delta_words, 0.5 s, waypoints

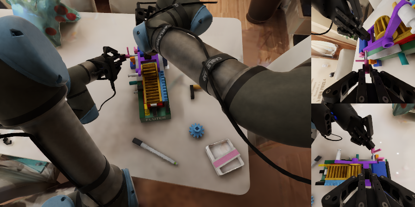R -87 604 552, -43 90 -6, -10 1 99, 15. L -198 633 564, 50 48 72, 5 82 -57, 16. Camera 758, -7 88 46, 100 8 0

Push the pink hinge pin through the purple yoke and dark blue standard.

R right 0 tipaway 0 close 15 L right 14 away 1 close 15
